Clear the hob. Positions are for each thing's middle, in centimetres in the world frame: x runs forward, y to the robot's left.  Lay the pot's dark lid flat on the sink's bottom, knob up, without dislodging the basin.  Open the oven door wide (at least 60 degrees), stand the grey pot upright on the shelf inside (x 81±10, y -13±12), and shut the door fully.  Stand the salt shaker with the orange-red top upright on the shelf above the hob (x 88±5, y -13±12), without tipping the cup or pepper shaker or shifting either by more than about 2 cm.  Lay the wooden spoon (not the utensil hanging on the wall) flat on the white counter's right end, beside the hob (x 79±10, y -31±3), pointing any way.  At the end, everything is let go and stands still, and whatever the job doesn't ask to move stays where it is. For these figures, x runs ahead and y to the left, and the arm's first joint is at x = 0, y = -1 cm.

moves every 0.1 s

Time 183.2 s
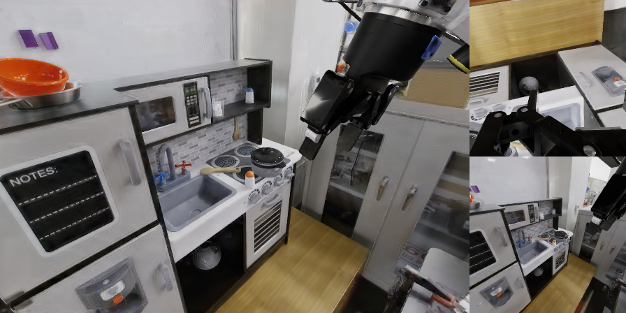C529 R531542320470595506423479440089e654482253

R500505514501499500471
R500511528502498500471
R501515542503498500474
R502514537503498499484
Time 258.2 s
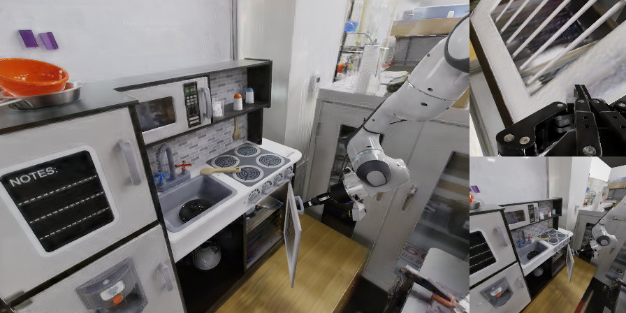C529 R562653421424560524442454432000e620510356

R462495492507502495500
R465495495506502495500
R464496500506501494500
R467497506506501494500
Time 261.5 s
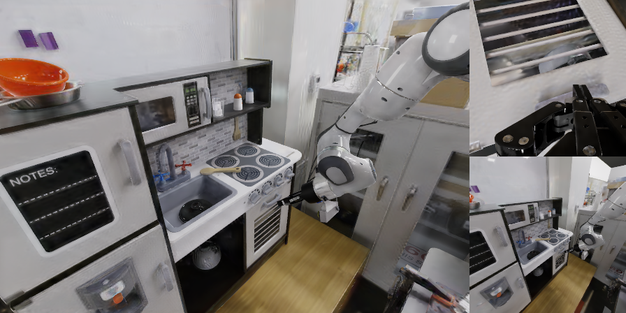C529 R539649422430563533438468428008e607509353

R509425470507489499540
R501415469508486499538
R501434472505489499528
R495437473504488499519
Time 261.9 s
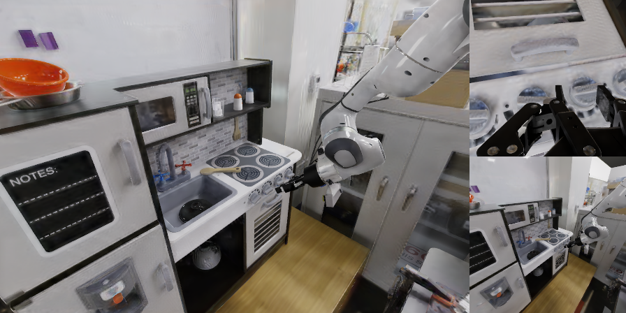C529 R537629420427561531446476420045e609496344

R491439475504486498509
R479439483505483497500
R470438490507482496500
R466450497506484496500
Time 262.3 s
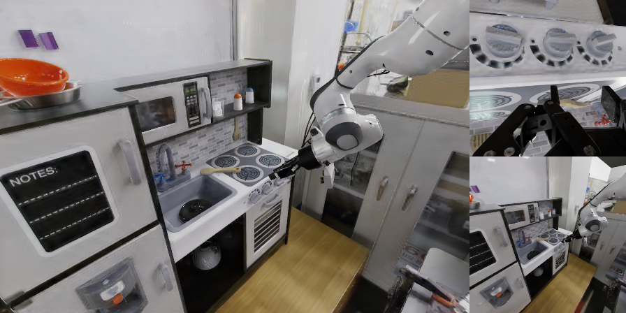C529 R528612419423560524460484410051e609489336

R465464503506486496500
R466477508505487496500
R480490506502491496500
R479498511502493497500
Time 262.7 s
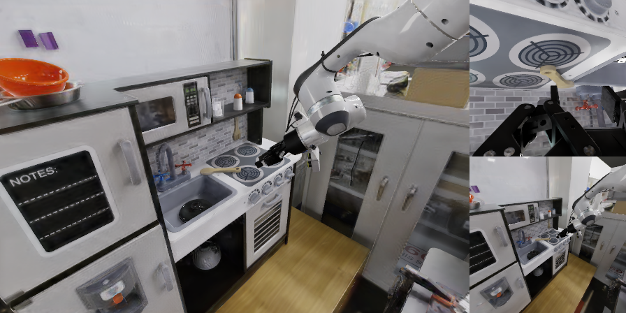C529 R517602421422560518472492404051e606488334

R476504516502492496500
R472506520502492496500
R477508518501494497500
R480509517501495497500
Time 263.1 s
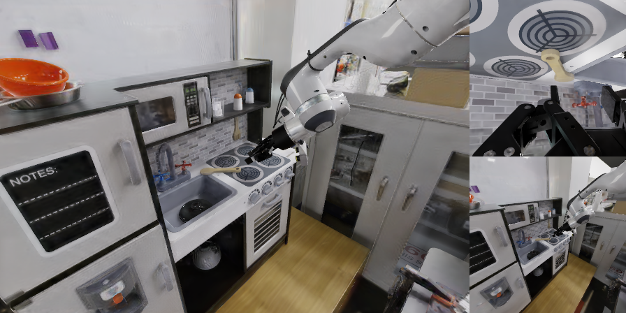C529 R508600425421560514479496402051e603492337

R484510516501496497500
R487509515501496496500
R489508513500496496500
R491508511500497497500
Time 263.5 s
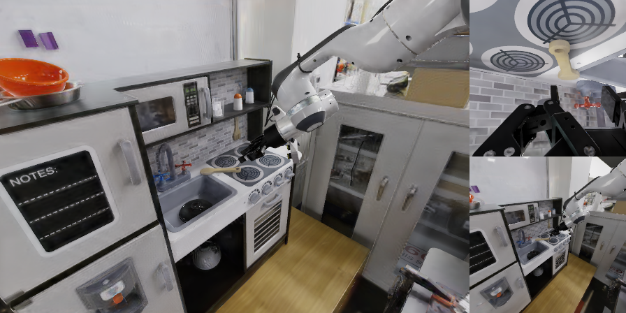C529 R502601429421560512484499401051e600496341

R494507509500498497500
R496507507499498497500
R497507506499498497500
R497507506499498497500
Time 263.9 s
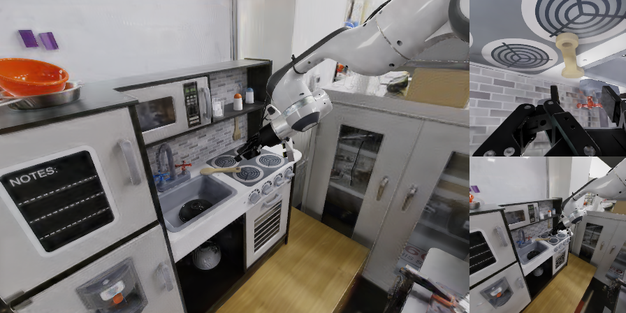C529 R499601431421560512486501401051e598498342

R497507505499498497500
R500507504498499497500
R503507502498499497500
R505506500498499497500
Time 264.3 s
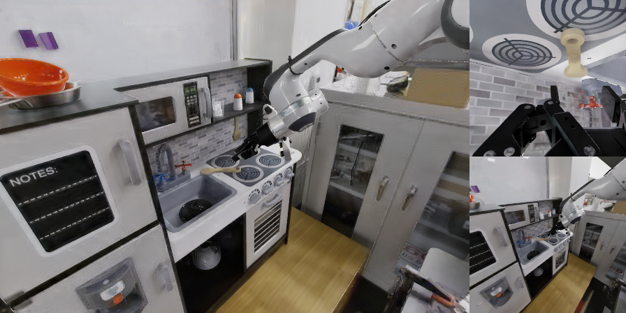C529 R497602433421560511487502401051e597500343

R506506499498499498500
R506506499498499498500
R506506498498499498500
R505505498498499498500
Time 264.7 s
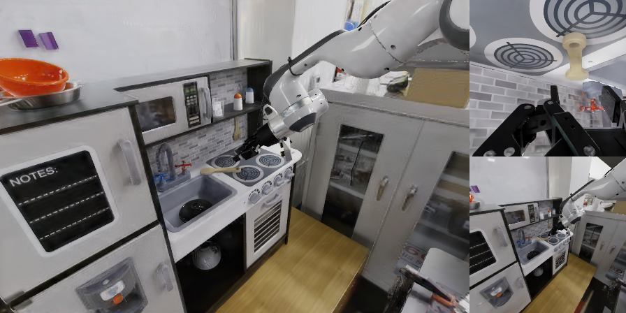C529 R498603433422562511487501401051e597500343

R503503497
R501501497
R501500498
hold
